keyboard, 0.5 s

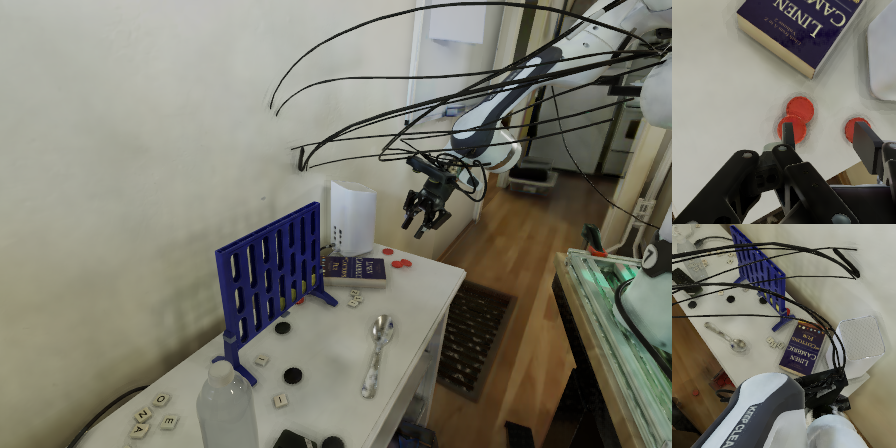R 212 401 844, -46 88 -14, -52 -14 84, 49. Camera 503, 1 42 91, 100 -1 0

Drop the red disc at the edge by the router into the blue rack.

> a13 f40 w45 k9 e7 j9
